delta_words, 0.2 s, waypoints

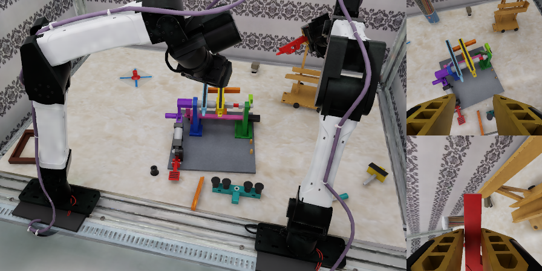R 302 512 929, -21 51 84, 40 82 -40, 18. L 16 459 663, 29 75 60, 89 2 -45, 43. Camera 755, 0 70 71, 100 1 0

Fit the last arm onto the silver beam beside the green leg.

R left 42 up 53 near 11 tipaway 12 ccw 4 tipleft 4 close 18 L right 13 down 3 near 7 tipaway 2 ccw 1 open 1
